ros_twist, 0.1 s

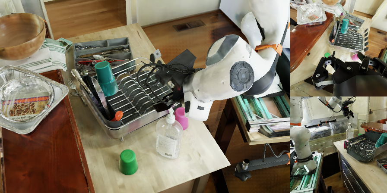R 515 351 324, 41 -52 -75, -78 -63 2, 84. Camera 644 981 1035, -7 -67 -74, -99 11 0

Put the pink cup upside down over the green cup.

twist: {linear: {x: -0.112, y: -0.051, z: 0.003}, angular: {x: -0.03, y: -0.08, z: 0.04}}
gripper: {position: 0.085}
